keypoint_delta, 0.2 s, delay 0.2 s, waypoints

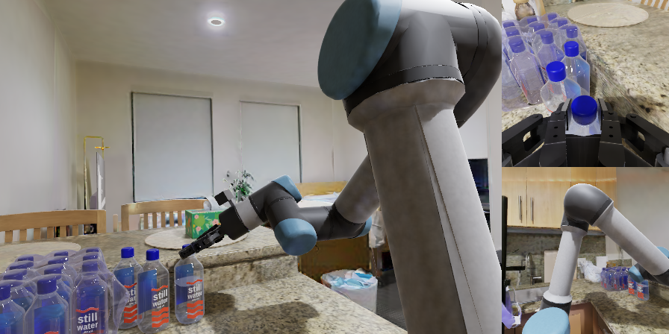R -156 187 720, -86 50 7, 9 1 100, 30. Camera 357, 0 -2 100, 100 2 0

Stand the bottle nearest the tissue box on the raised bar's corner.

R500493500502500531497500471
